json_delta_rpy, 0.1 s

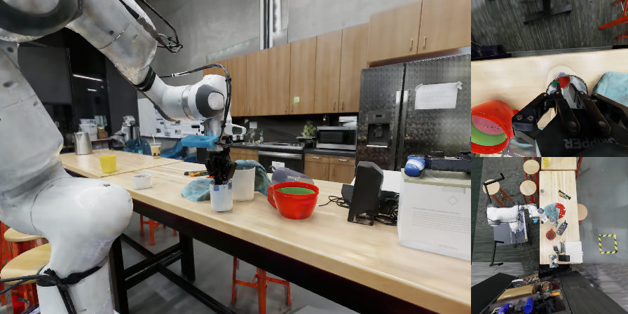R 410 -64 78, 0 0 -100, 25 97 0, 24. Camera -186 -469 288, 85 50 -16, 50 -87 -4

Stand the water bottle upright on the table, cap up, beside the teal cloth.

{"arm": {"position": {"x": -0.5, "y": -0.2, "z": -0.2}, "grip": 0.26}}
